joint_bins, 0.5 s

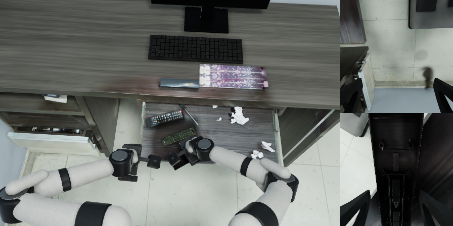R joints -48 32 -76 -95 -28 25 -65, 409 -55 22, 0 -1 -100, 83 55 -1, 62. L joints -54 72 -75 -142 -8 57 -58, 303 171 156, 0 -1 -100, -100 3 0, 89. Camera -38 22 1282, 46 2 -89, 6 -100 1

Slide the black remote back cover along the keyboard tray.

128 128 128 128 128 128 128 181 128 128 128 128 128 128 128 252
